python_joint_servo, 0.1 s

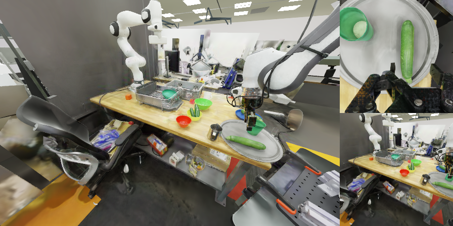R joints 15 8 -17 -151 -13 146 -29, 373 -39 135, -22 -17 -96, -61 79 0, 64. Camera 200 522 468, 75 -39 -54, -45 -89 2
arm.servo_j([0.266, 0.142, -0.288, -2.630, -0.230, 2.551, -0.500])
arm.gripper.move(0.064)

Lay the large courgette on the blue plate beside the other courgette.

arm.servo_j([0.245, 0.265, -0.281, -2.632, -0.213, 2.671, -0.521])
